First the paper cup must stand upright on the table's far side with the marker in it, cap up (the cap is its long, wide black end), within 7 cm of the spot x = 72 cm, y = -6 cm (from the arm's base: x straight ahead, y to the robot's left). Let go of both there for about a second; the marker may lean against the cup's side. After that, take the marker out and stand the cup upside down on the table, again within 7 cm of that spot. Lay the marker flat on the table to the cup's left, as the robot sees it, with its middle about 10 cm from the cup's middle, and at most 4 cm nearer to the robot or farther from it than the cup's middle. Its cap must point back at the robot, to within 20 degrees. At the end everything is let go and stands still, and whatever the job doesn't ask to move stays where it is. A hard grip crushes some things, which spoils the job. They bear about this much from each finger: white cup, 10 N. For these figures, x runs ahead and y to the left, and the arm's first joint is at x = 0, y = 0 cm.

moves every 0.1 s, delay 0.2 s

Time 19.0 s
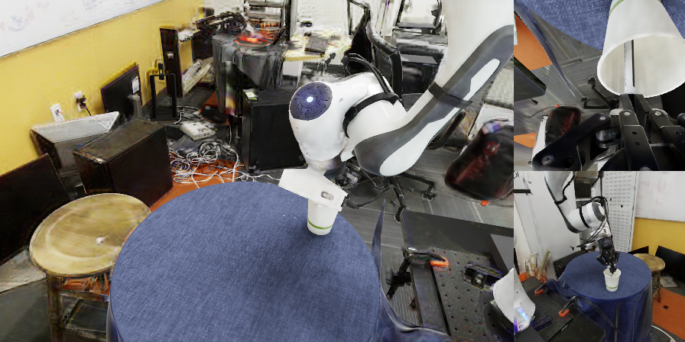C536 R557628415534582545418502558011e610487355

R489520504502502502490
R490519504502502502490
R490519504502502502490
R490516505502502502490
R490514505502502502490
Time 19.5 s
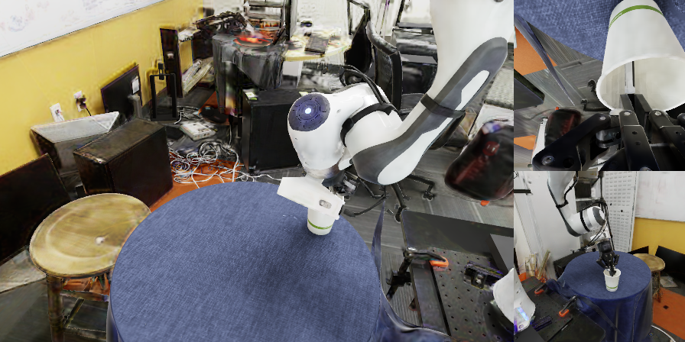C536 R556632415534583545419502558011e606488354

R490511505502502501490
R491510505502502501490
R491509504502502502490
R492508504502502502490
R493508503502501501516
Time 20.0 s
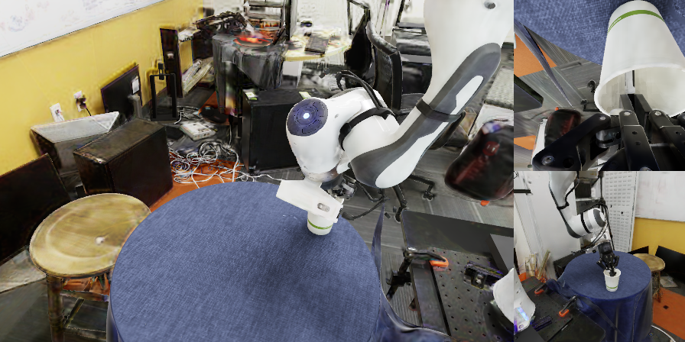C536 R556634415534583545419502558011e603490354

R495506503501501501516
R497503502501500500516
R498501501500500500508
hold
hold
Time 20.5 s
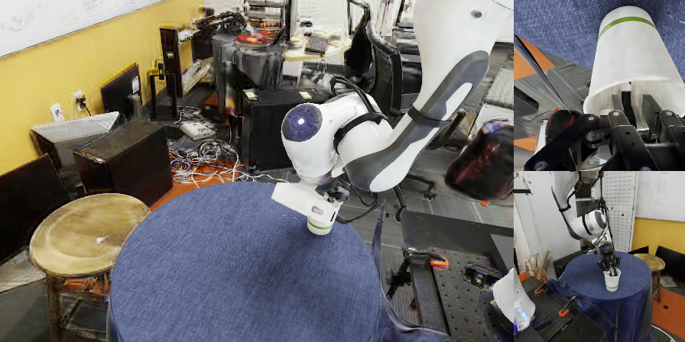C536 R554636416534582546420500559027e601491354

R501498499
R502498499
R502498499
R502498499
R502498499
R501497497498500502500
R500495496496500503500
R499493494493500505500
R499491492490499506500
R501491492490499506500
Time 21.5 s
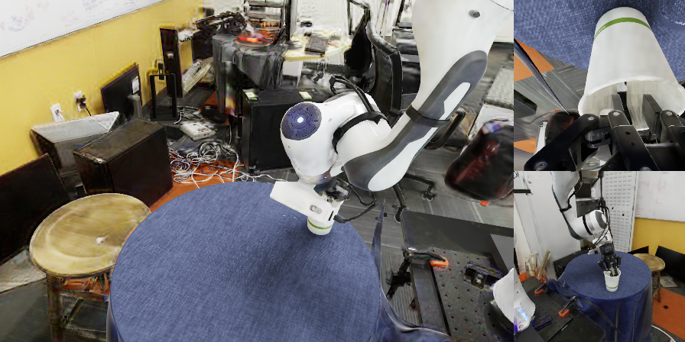C536 R553636416533583545420499560027e601491355

R503491492492499505500
R504494492494499503500
R504496492496498501500
R504498492497498500500
R504500493497498500500
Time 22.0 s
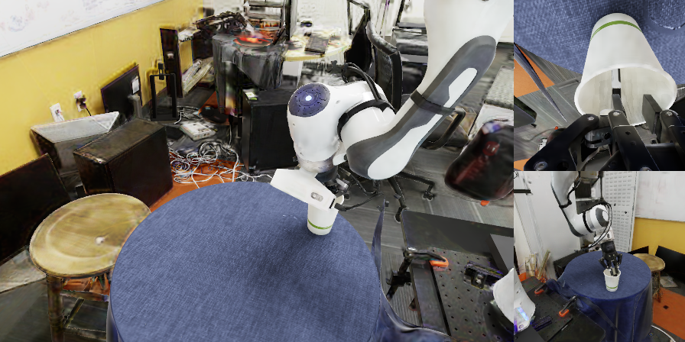C536 R552634416528588538420499560027e605489356

R505500494
R505500495
R504499496
R503498498
R501498499
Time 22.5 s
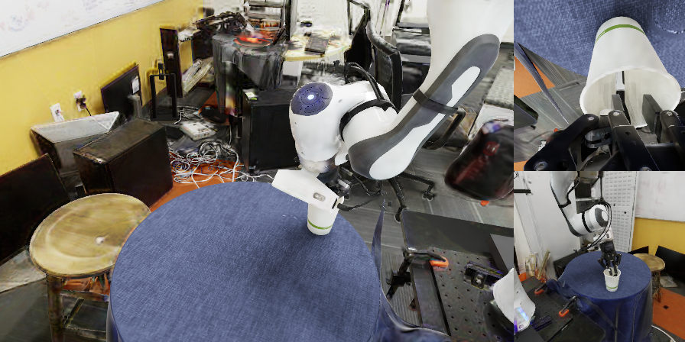C536 R552634414527589537420500559027e606489356

hold
hold
hold
hold
hold
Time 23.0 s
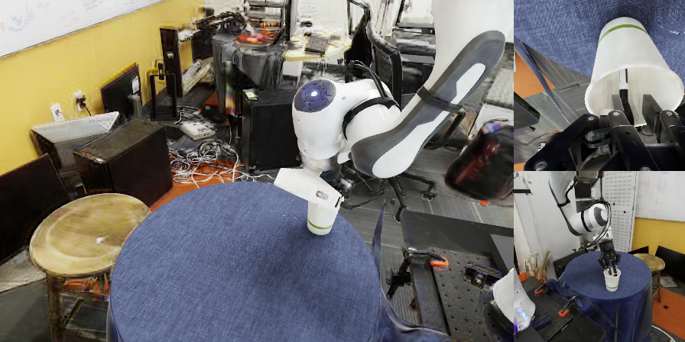C536 R553633414527589536419500559027e608488357

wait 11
R500501501501500500527
R500501501501500500527
R500501501501500500525
R500501501501500500516
R499501501501500500507
hold
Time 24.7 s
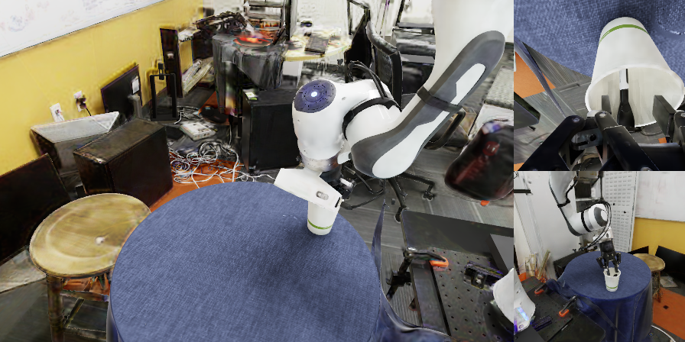C536 R553633414527589536419500559055e607488357

hold
hold
hold
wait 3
R499502501
R500505500
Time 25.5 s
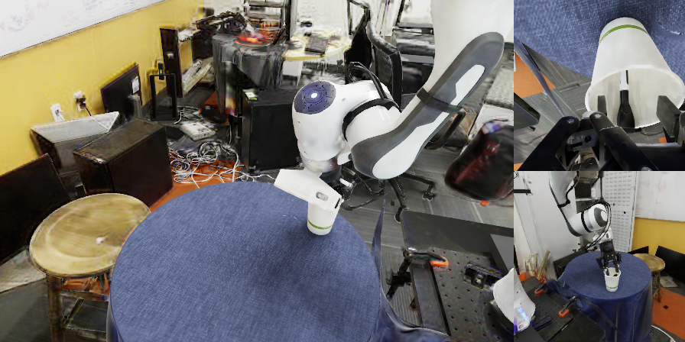C536 R553634414527589537419500559054e607488357

R500505500
R500507500
R500508500
R499507501
R499507501
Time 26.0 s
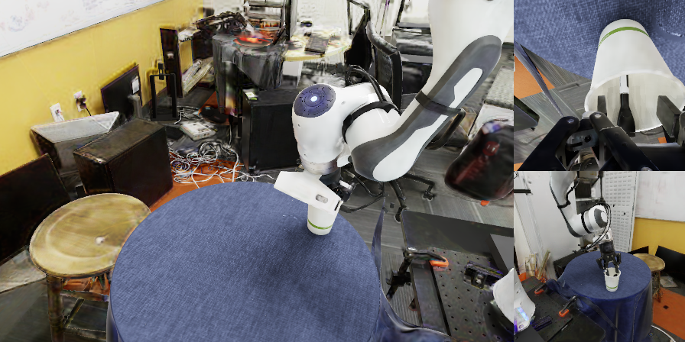C536 R553635414527589537419500559054e606489357

R500507501
R501508500
R501509500
R501510500
R501512500
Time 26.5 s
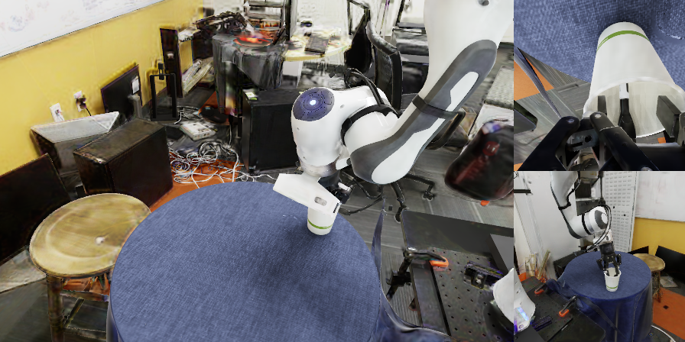C536 R552636414527589537419499559054e605489357

R502513500
R500500500
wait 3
R500495500
R500490500
R500484500
R502478499
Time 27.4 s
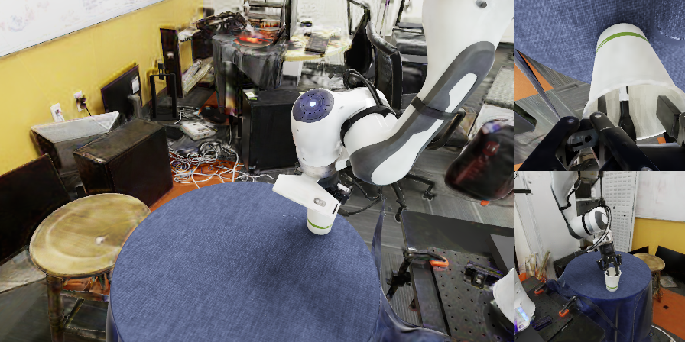C536 R552637414526589538419499559054e604490357

R504476498
R505475497
R506480496
R507485496
R508489496
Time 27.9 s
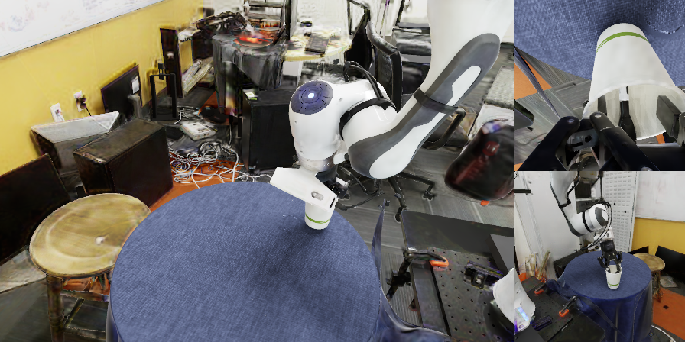C536 R550633415525589538420497559054e606488356

R509491495
R507493495
R506496494
R504498495
R503500497
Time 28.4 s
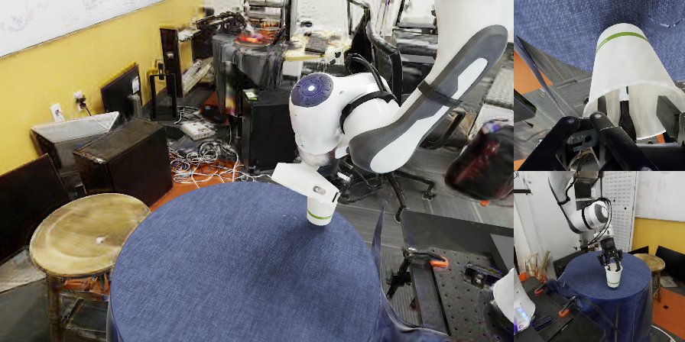C536 R551630415527588538419499559054e609487356

R501501499
hold
hold
hold
hold
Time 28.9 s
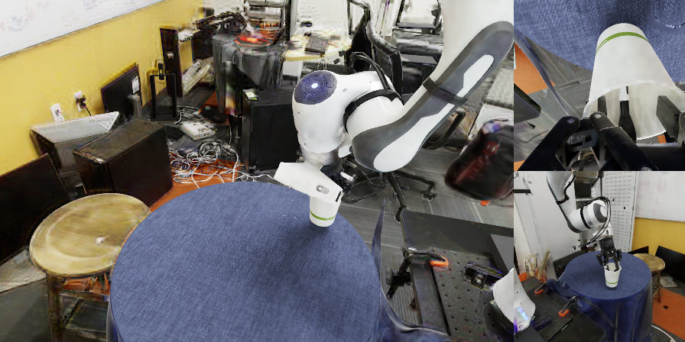C536 R552629414527589537419500559054e610487356

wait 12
R492501500
R486501498
R472501495501501501500
R460501492
R459502491501501499500
R456502491
R455503492501501497500
R455502492500502497500
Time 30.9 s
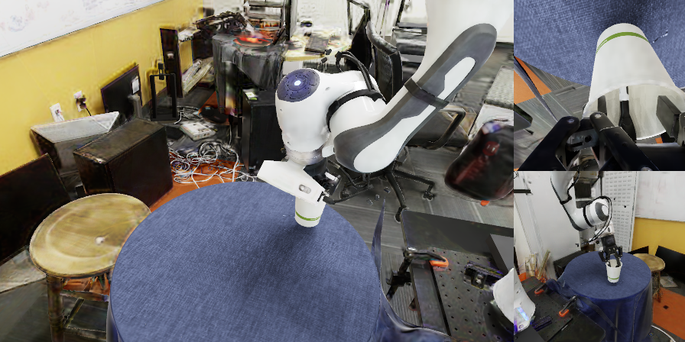C536 R542629412525590537420498560054e605489355

R453502492500502497500
R452502492501502497500
R453502493501501497500
R453502492501501497500
R452503492500501497500
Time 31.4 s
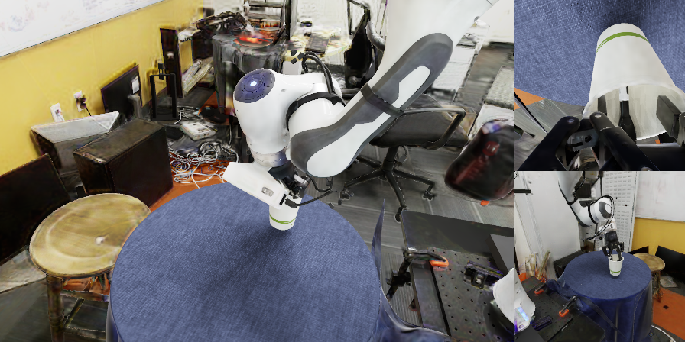C536 R525629409526590536422498562054e596495354

R453502492500502497500
R452502492500502498500
R450502492501502498500
R452503492501502498500
R451503491501502497500
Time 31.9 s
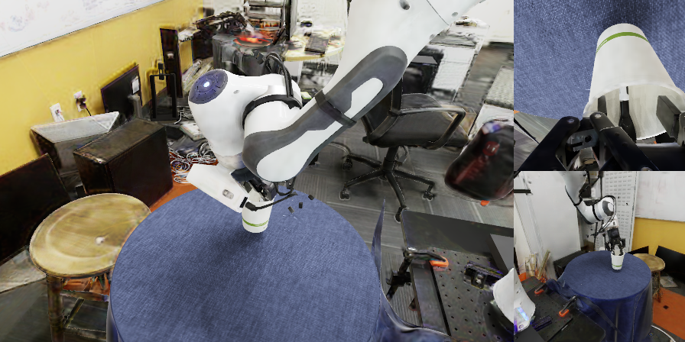C536 R508629406527590535423498564054e586503352

R453504491500502497500
R455504492
R468504495
R473507497
R478508497
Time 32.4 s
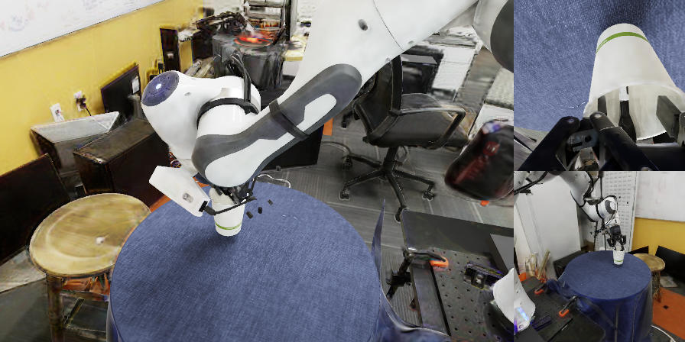C536 R491629402528589535424498565054e577514352

R479508497
R484506497
R489508498
R493509499
R496510499
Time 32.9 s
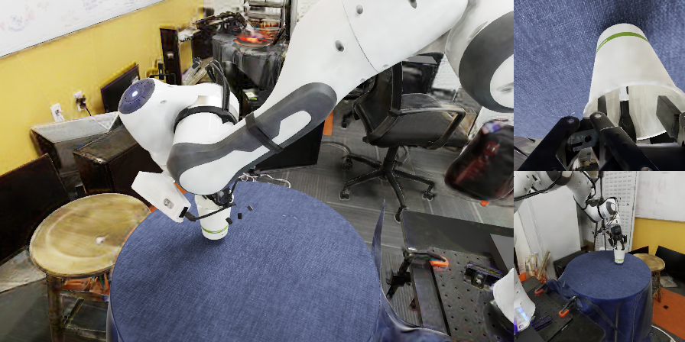C536 R484632402528589536424498565054e572522351

R498507499
R499507499
R500508500
R500506500
R500506500
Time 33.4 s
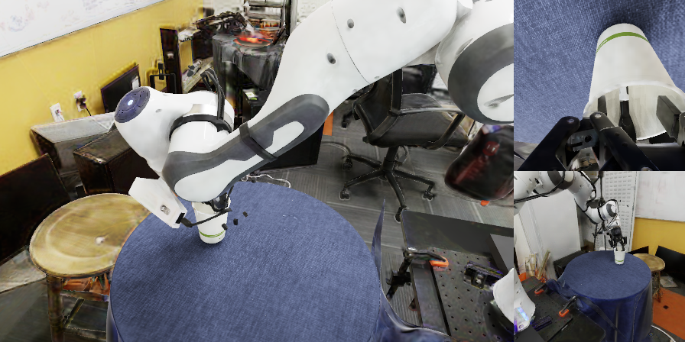C536 R483635401529589536424498565054e570524351

R499505500
R499503499
R499502499
hold
hold
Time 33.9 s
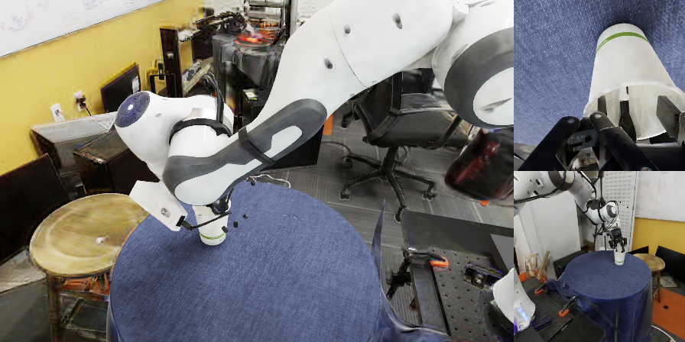C536 R484636402529589536424499565054e570525352

hold
hold
hold
R500500500500501499483
R500500500500501500483
R500500500500501500485
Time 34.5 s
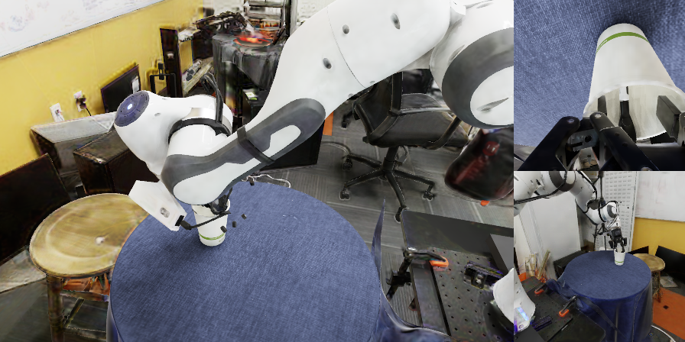C536 R483636401529589535424499566053e570526352

R501500500500501500495
hold
R500500500
hold
hold
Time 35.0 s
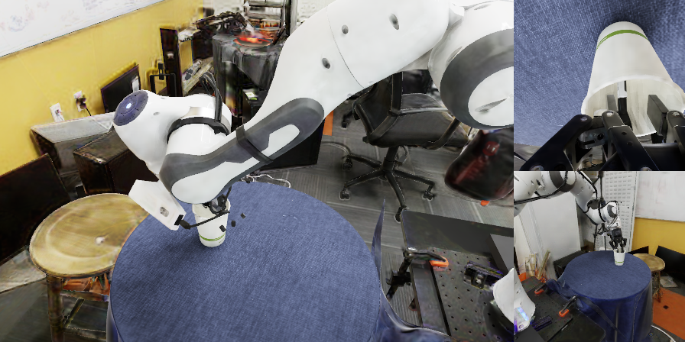C536 R483636401530589534425500566037e570526352

hold
R500496500
R500492499
R500481498
R500472497
R500465496
R501462496
R503468495500499499500
R504475495
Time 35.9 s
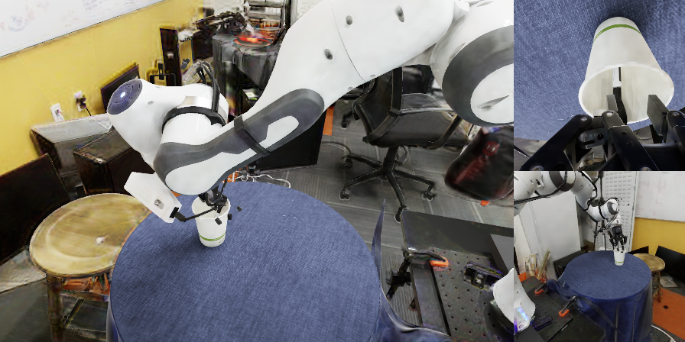C536 R482630402530589534426499567037e570525352

R505485495495485494500
R505491496491472489500
R505494498485455483500
R505494500482443478500
R505492503479435475500
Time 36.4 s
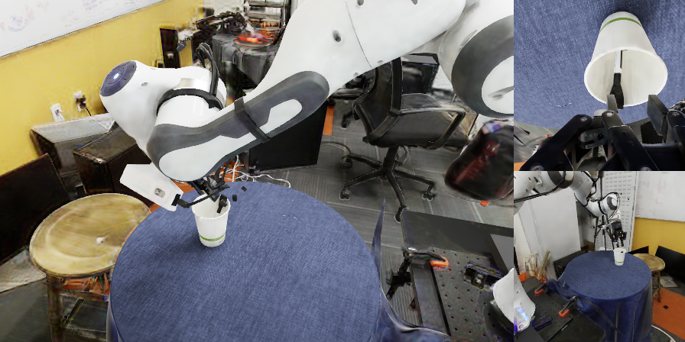C536 R481625400530589534417507555037e571523353

R505491504478430474500
R504491503477428473500
R504491503477427473500
R504491502477427473500
R504492502477426473500
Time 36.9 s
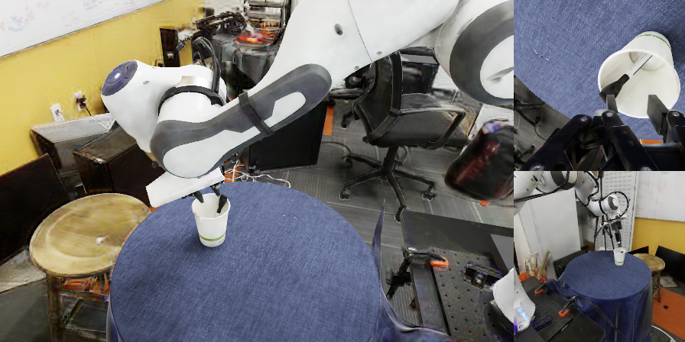C536 R482625400530590532416541464037e572523357

R504492502478426473500
R504493502478426473500
R504493502478426473500
R503493502478427473500
R502493503480432475500
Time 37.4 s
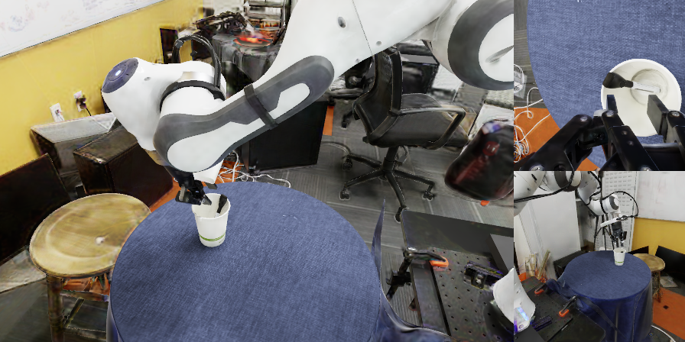C536 R482625400531590532495535406037e573522362

R501494503481436477500
R501496503486449482500
R500497503489459486500
R500498502495473491500
R500499502498484495500
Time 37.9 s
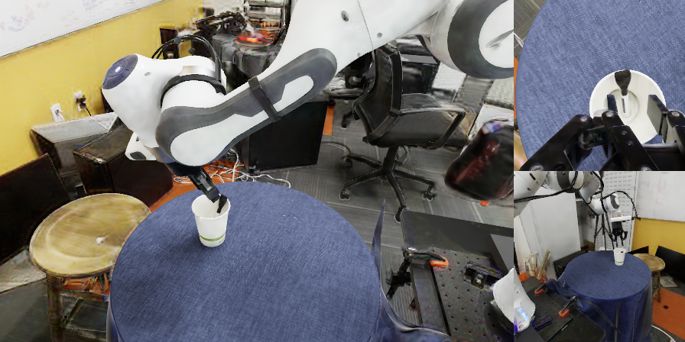C536 R483623400531590531561506421037e574522365

R500499502501491497500
R500499502502494498500
R499499502502495499500
R499499502502495499500
R499500501502496500500
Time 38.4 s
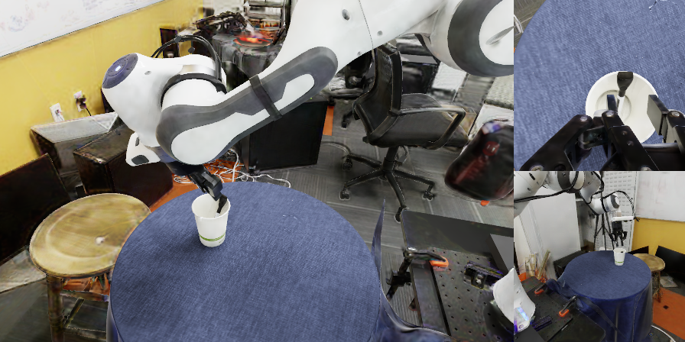C536 R483623400531590531572499431037e574522365

hold
hold
R501502499
hold
hold
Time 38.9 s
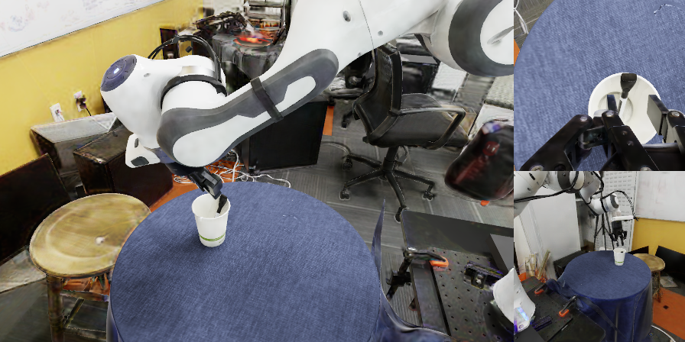C536 R483623401531589534575499434037e574522365

hold
hold
R500498501
R501497501
R501497501
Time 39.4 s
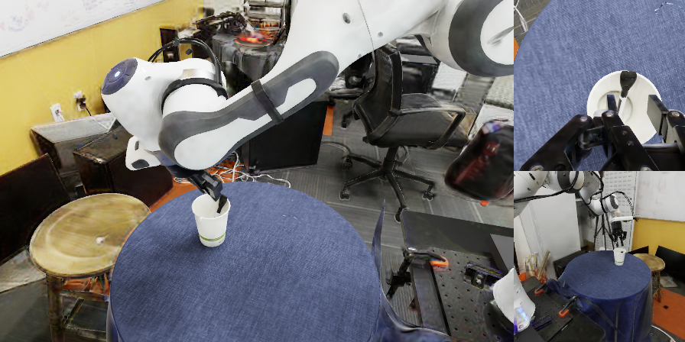C536 R483624400530589534575499434037e574522365

R502497501
R502498501
R501499501
hold
hold
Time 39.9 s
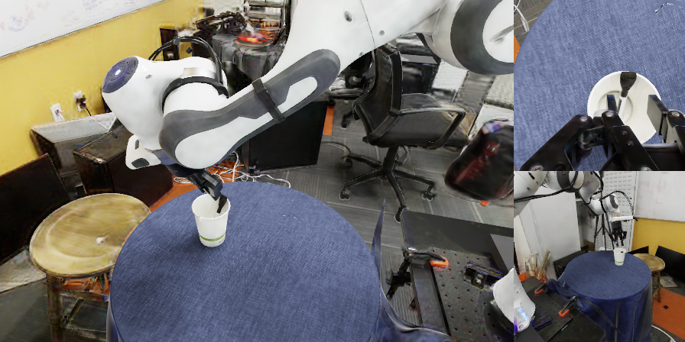C536 R483623400530589534575500434037e574521365

hold
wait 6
R500504500500501499492
R500508500500501499492
R501519499500502499494
R501529498501503498500
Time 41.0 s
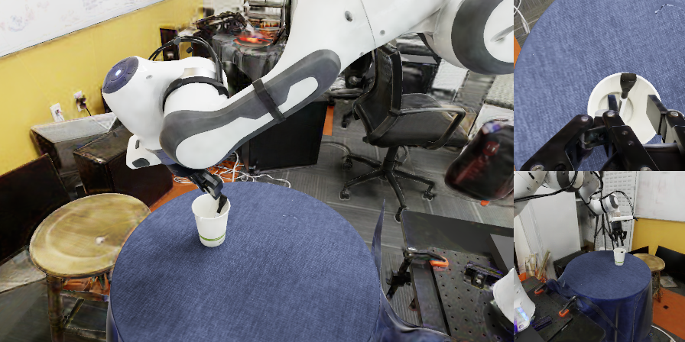C536 R483623400530589535575500434032e574522365

R500528498
R499530499
R498528501
R498523502500501500500
R499521504
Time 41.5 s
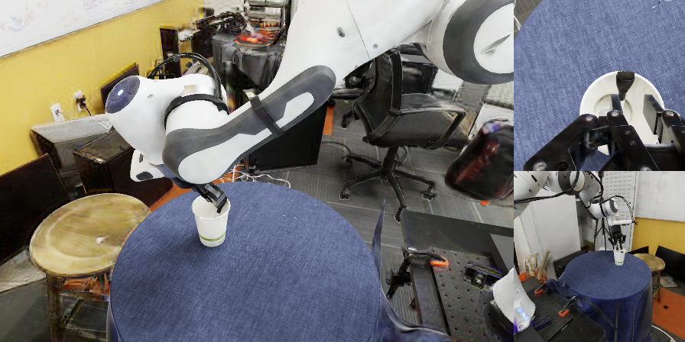C536 R485630400533588535574500432029e573524365

R499518505
R500516505
R499513504
R500513503
R500513503
